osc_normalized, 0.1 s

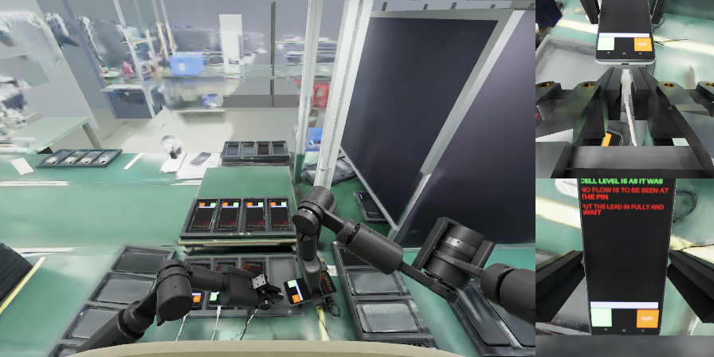R 450 -137 58, 6 -16 -99, -97 -26 -1, 73. L 420 -28 75, 19 -68 -71, -97 -26 -1, 9. Base. Camera 113 0 753, 80 0 -61, 0 -100 0

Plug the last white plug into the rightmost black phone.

[0.000, 0.000, 0.000, 0.000, 0.000, 0.000, -0.61, 0.001, -0.003, 0.000, 0.000, 0.000, 0.000, 0.93, 0.000, 0.000, 0.000]
